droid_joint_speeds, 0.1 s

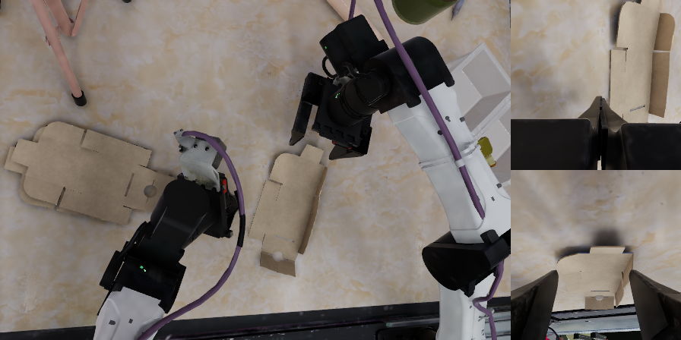R joints 28 148 144 -91 -3 45, 384 -67 54, -11 3 -99, -31 -95 1, 75. L joints -26 91 34 16 24 -34, 286 74 40, 45 -66 -60, -23 -73 64, 0. Camera 302 199 703, 5 -24 -97, -1 -97 24

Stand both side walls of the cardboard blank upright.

[-0.07, -0.09, -0.42, 0.29, 0.00, -0.02, 0.33, 0.00, 0.00, 0.00, 0.00, 0.00, 0.00, 1.00]
